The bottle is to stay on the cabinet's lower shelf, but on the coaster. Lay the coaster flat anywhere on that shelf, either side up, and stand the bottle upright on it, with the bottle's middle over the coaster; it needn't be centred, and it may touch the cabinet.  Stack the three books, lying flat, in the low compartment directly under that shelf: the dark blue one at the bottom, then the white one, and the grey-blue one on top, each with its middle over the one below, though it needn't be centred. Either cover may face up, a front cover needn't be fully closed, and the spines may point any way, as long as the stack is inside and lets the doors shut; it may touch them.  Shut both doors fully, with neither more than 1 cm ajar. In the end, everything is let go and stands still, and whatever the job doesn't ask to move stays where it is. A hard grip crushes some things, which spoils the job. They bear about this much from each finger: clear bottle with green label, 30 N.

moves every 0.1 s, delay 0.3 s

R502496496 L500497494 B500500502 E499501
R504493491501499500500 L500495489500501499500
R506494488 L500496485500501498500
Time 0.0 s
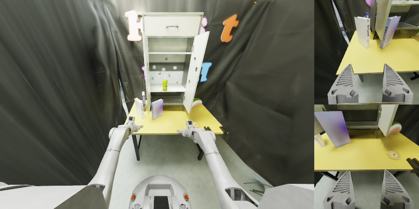C530 R564665408501567574600499500119e552602264 L448655415501562579600502498120e436601266 E500530

R507495486500500501500 L500496485500501498500
R506494487501499501500 L501496484500502498500
R506494487 L501496484
R506496488 L500497487500501499500
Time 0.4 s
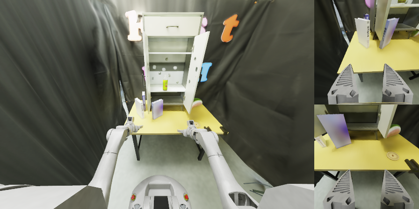C530 R566662405500566575600499501119e554602260 L448653411503561579600500497120e435601262 E500530

R505496488500500501500 L501497487
R505495488501499501500 L500496485500501498500
R506494487 L501496484
R506494487 L501496484501501498500
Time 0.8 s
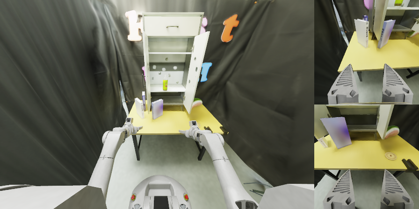C530 R568659401499565576600500502119e556603256 L448651407505560580600499495120e434602258 E500530

R506494487500499501500 L502496485
R506494487 L501495485500501498500
R505496488501499501500 L502495488
R504496488 L501497487500502499500
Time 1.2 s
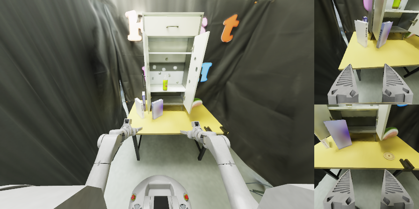C530 R570655397497564577600501503119e558604252 L448648401507559580600497494120e433602252 E500530

R506494488 L502496486
R506493488501499500500 L500495485501501499500
R505494487 L502495484501501498500
R506494487501499500500 L501495484500502498500
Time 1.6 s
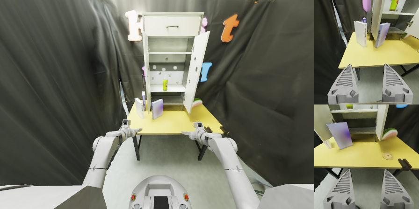C530 R572653393496563577600501504119e560604248 L449646397509559580600495492120e432602247 E500530

R506493487 L502494486
R505495489500499501500 L501496488
R504495489 L502496487500501499500
R505494488500499500500 L501496485501502498500
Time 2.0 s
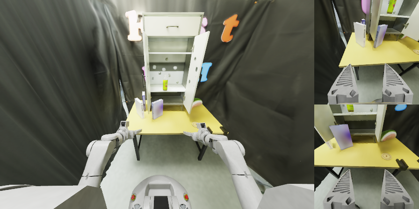C530 R574650389495562578600501505119e562604243 L449643390512558581599494490120e431602241 E500530

R505494487501498500500 L501496484
R506494487 L502495485501501499500
R506493487501499501500 L503494486501502498500
R505493487 L502494485
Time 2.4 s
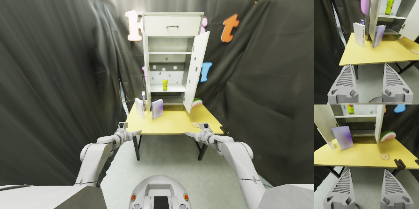C530 R576647385494561579600502506119e564604240 L449642386514557581599492488120e430601237 E500530

R504495489 L501495488
R504494490501499500500 L502495488500502499500
R505494488 L502495486500502498500
R505493488501498500500 L502495485
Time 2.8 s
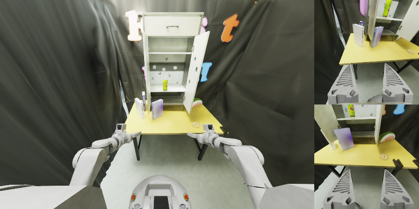C530 R578644381493560580600502508119e566603235 L450639380516556581599491487120e429600230 E500530

R504492488 L503495484501502499500
R505492488 L503495484
R505493487501499500500 L502495485501502498500
R504495489 L502495488
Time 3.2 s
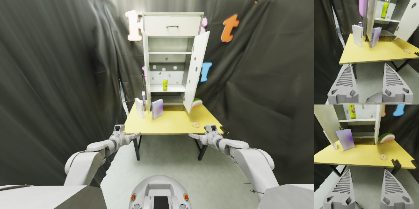C530 R580641377491559580600502509119e568602231 L451637376518555581598490485120e428599226 E500530

R504494490501499501500 L501495488
R504493489 L502493487501502499500
R505492488501498500500 L503493485501502498500
R504492488e509495486 L503494485501502498500
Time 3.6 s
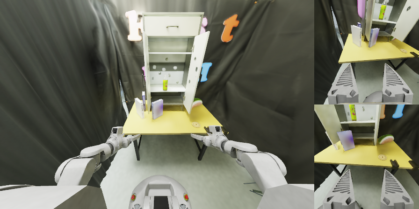C530 R583638373490558581599502510119e569601227 L451635370521554581598489483120e428596219 E500530

R505492488 L503494485
R507492488501499500500 L502494486501502499500
R505494490 L502494488
R503494490501499500500 L502495488501502498500
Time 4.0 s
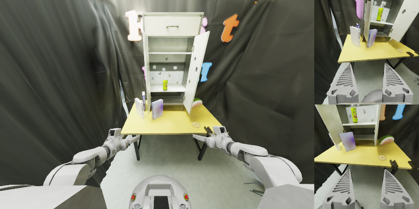C530 R584635369489557581599502512119e571600223 L452633365524553581597487480120e427594214 E500530

R504492489 L503494487501502498500
R505492488501499500500 L503494486500502498500
R504492488501498500500 L503493485
R504493488 L503494485500502498500
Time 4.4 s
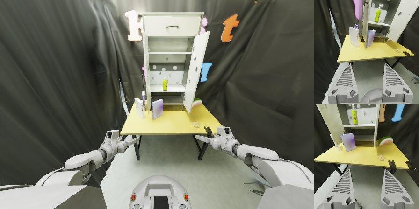C530 R587632365488556582599502513119e573599219 L452631360527552581596486478120e427591209 E500530

R505492488501499500500 L503494485501502498500
R503493490 L502494488
R503494490501499500500 L503494487500502498500
R504492489501498500500 L503493486500503498500
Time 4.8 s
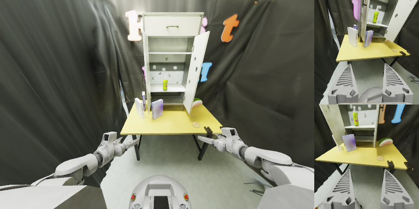C530 R589628360487555582599501515119e574596215 L453628354530551581595484475120e427588203 E500530

R505492488 L503494486
R504492488501499500500 L503493486500502498500
R504492488502499501500 L503493486500502498500
R504492488 L503493486500502498500
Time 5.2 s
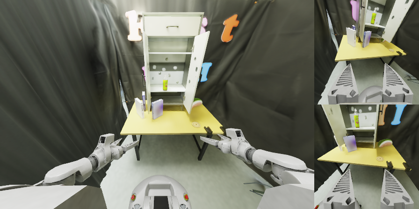C530 R591626357486554583599501516119e575595211 L453626350533550580595482473120e427585198 E500530

R504494490501499500500 L503494488
R503493490 L502497494
R504492489501498500500 L501498498
R504491488 L501498499
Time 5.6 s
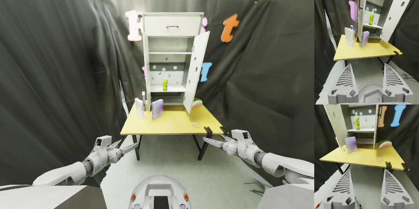C530 R593622352485552584598501518119e575593207 L454624344536550579593480470120e427581194 E500530

R505492488 L501498500
R505492488501499500500 L501498500e496497499
R505491488 L501498500e495497499
R503494491
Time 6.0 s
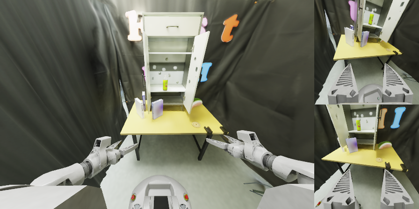C530 R595619348483552584598501519119e575591204 L454624344536550579593480470120e427580193 E500530

R503494491500498500500
R504492489
R505492489501499500500
R504491489
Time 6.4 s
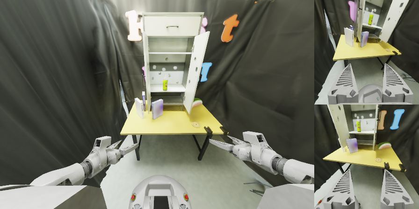C530 R597616345482551584598501521119e575589201 L455623344536549579593480470120e426580193 E500530

R505491489501499500500
R504492490
R503494490500498500500
R501496494
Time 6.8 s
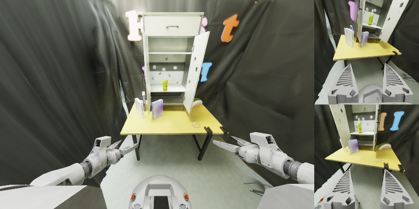C530 R599613341481550584598500522119e575587199 L455623344536549579593480470120e426579193 E500530

R502497495
R503495494
R503495493
R502495493
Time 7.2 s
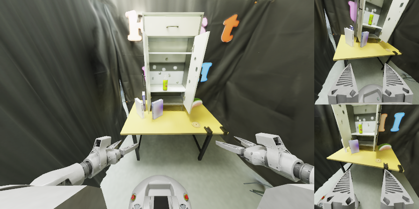C530 R601611338480550584597500523119e576586197 L455623344536549579593480470120e426579193 E500530

R501495494501499500500
R501496495
R502497495
R502497495
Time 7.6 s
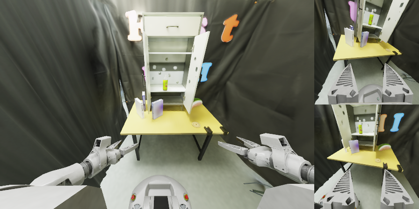C530 R602609336480550584597500524119e576585196 L455623344536549579593480470120e426579193 E500530

R502497495
R501496496
R501496496500499500500
R501497496
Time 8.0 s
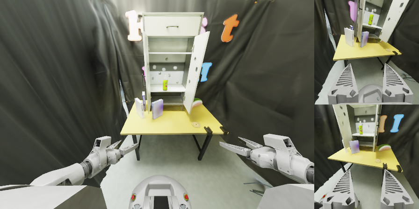C530 R603608335479549584597500524119e576584195 L455623344536549579593480470120e426579193 E500530

R501497496
R501497496
R501497495501499500500
R501496495
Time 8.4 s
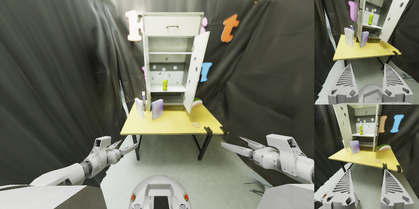C530 R603607333479550584597500524119e576584195 L455623344536549579593480470120e426579193 E500530

R502497495
R501498497
hold
hold
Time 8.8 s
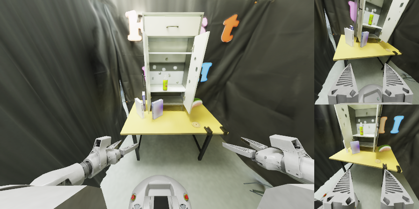C530 R604606332478549585597499525119e576583194 L455623344536549579593480470120e426579193 E500530

hold
B504498499
B509496498
B514494498
B517492498
B519491497
B520490497
B520490497
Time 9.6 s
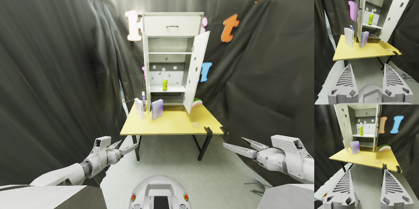C530 R606608333478549584597499526119e579585195 L457626345536549579593480470120e429582194 E500530

B520490496
B520490496
B520490497
B520490497
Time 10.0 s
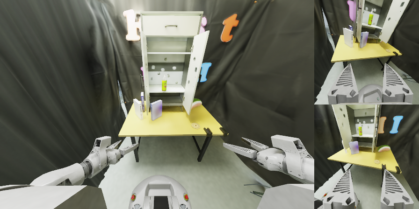C530 R606605329478549585597499525119e578583191 L456623341536549579593480470120e427579190 E500530

B520491497
B520491497
B520491496
B520490496
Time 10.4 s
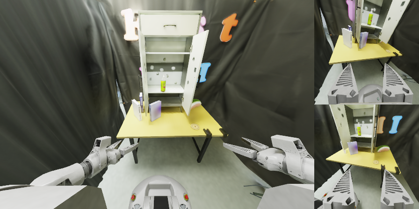C530 R605608332478549584597499526119e578585194 L456626344536549579593480470120e428582192 E500530

B520490497
B520490497
B520490497
B520490496
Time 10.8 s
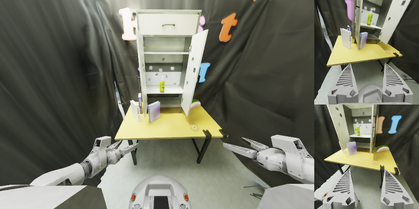C530 R606605328478549584597499526119e579582190 L457623340536549579593480470120e429579189 E500530

B520490496
B520490497
B520490497
B520490497
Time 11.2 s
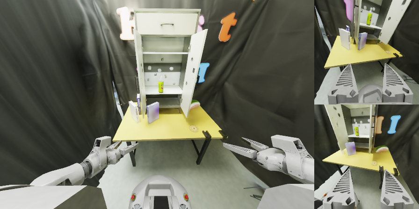C530 R606608330478549584597499526119e579585192 L456626341536549579593480470120e428582190 E500530

B520491497
B520491497
B520491497
B520490496
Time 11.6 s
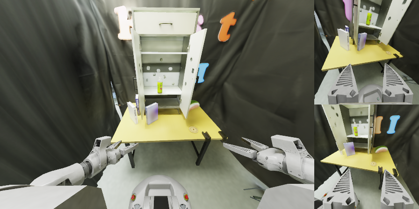C530 R604604329480549585597499524119e573582191 L454623344538549578593480468120e423579193 E500530

B520490496
B520490496
B520490497
B520490497
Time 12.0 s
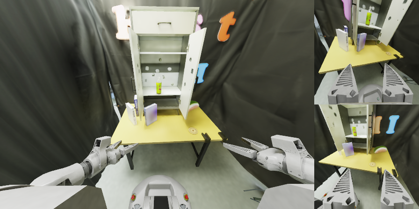C530 R605610330478549584597499526119e578587192 L456628341536549579593480470120e428584190 E500530

B520490497
B520490497
B520490497
B520491497
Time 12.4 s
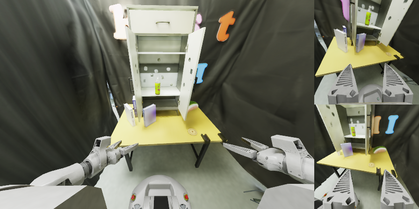C530 R606608330478549585597499525119e577585193 L456626343537549579593480470120e427582192 E500530

B520491496
B520491496
B520490496
B520490497
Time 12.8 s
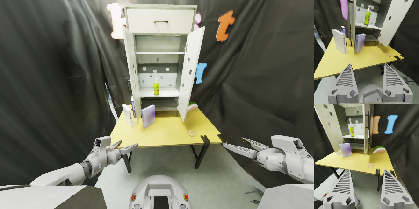C531 R606607331477549584596499526119e580585193 L457625342535549580593480471120e430581190 E500530

B520490497
B520490497
B520490497
B520490497
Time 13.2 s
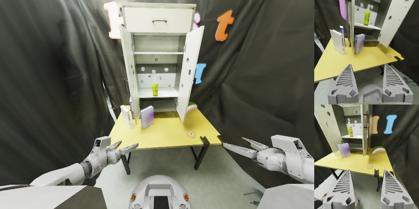C530 R603605332477549584596499526119e576582194 L453623343535549580593480471120e426579191 E500530

B520490496
B520490496
B520491497
B520491497
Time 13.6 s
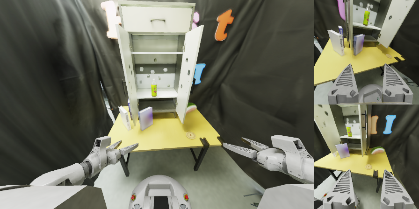C530 R606606331478549584597499526119e578583193 L456624343536549579593480470120e428580192 E500530

B520491497
B520490496
B520490496
B520490497
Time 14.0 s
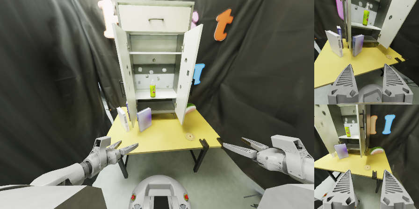C531 R608608332477549584596499527119e582586194 L458626342535549580594480471120e432582191 E500530

B520490497
B520490497
B520490497
B520491496
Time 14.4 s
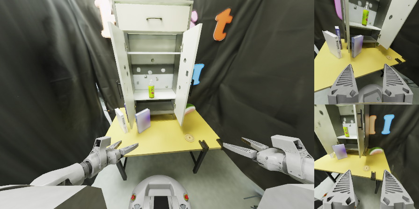C530 R606606330477549584596499527119e580584192 L457625341535549580594480471120e430580189 E500530

B520491496
B520491497
B520490497
B520490497
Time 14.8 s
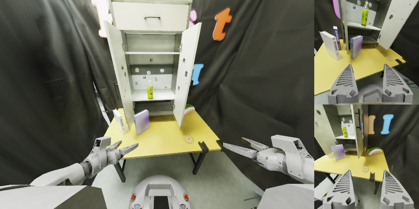C531 R610608330478549584597499526119e582586192 L460626342536549579593480470120e432582191 E500530

B520490497
B521490497
B521490497
B520490496
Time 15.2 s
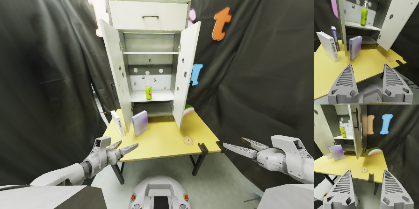C530 R606606332478549585597499525119e577584194 L456625344536549579593480470120e427581193 E500530

B520490496
B520491496
B520491497
B520491497
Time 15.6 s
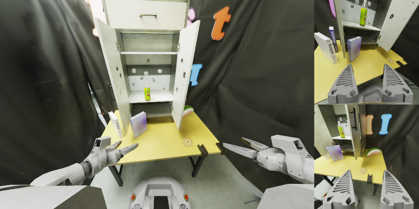C531 R604608329477549584597499526119e578586191 L455627340536549579593480471120e427582189 E500530

B520490497
B520490497
B520490497
B520490496
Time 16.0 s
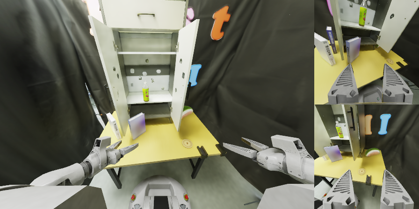C530 R605606330478549584597499526119e577584192 L455624342536549579593480470120e427580191 E500530

B520490496
B520491497
B520491497
B521491497
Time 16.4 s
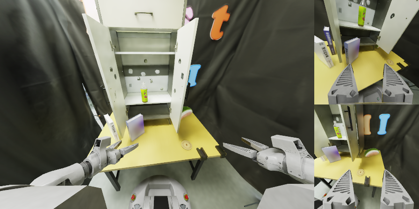C531 R606606334477549584596499527119e580584195 L457624344535549580594480471120e430580192 E500530

B521490497
B521490496
B520490496
B520490496
